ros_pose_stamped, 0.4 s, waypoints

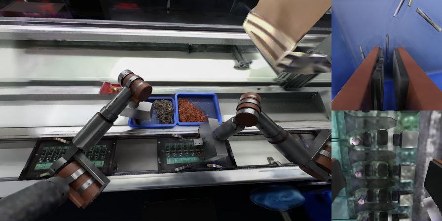R 362 -60 20, 1 21 -98, 100 0 1, 72. L 502 225 23, 0 0 -100, -21 -98 0, 8. Camera 196 132 597, 53 -7 -84, -5 -100 5
right_pose: {position: {x: 0.3617, y: -0.0598, z: 0.0198}, orientation: {x: -0.702, y: -0.704, z: -0.078, w: 0.070}}
right_gripper: {position: 0.0720}
left_pose: {position: {x: 0.5015, y: 0.2251, z: 0.0228}, orientation: {x: 0.994, y: -0.107, z: 0.001, w: 0.001}}
left_gripper: {position: 0.0081}

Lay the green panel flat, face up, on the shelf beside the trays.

right_pose: {position: {x: 0.3616, y: -0.0594, z: 0.0172}, orientation: {x: -0.702, y: -0.704, z: -0.078, w: 0.070}}
left_pose: {position: {x: 0.5016, y: 0.2251, z: 0.0228}, orientation: {x: 0.994, y: -0.108, z: 0.002, w: 0.001}}
left_gripper: {position: 0.0073}
